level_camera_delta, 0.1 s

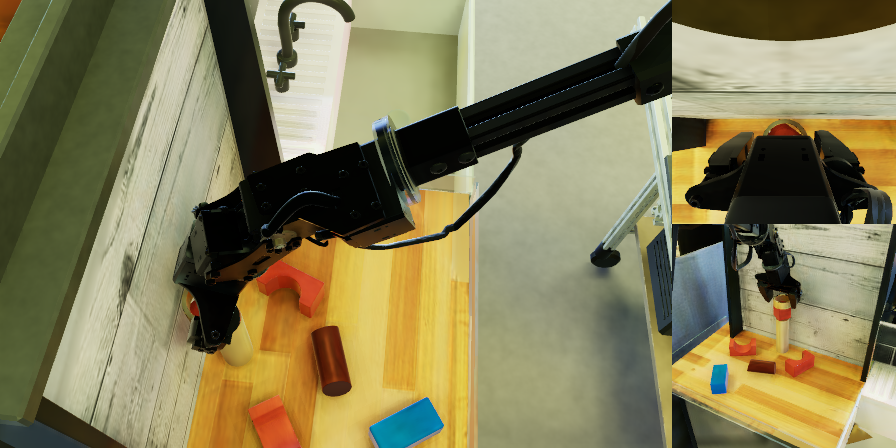R -97 455 192, -40 92 4, 10 0 99, 52. Camera 683, 0 87 49, 100 0 0

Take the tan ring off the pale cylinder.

R500500500500500500498
